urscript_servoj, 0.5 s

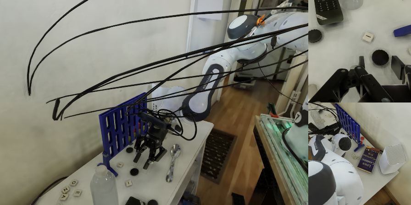R joints -60 82 45 -123 -48 177 115, 531 158 36, 23 70 -68, 95 -31 0, 49. Camera 326 569 503, 32 -85 -42, -93 -36 1
servoj([-1.0418, 1.4260, 0.7863, -2.1411, -0.8402, 3.0892, 2.0092])
rq_move(115)

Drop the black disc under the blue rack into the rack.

servoj([-1.0506, 1.4883, 0.8154, -2.1084, -0.8235, 3.0919, 1.9923])
rq_move(113)
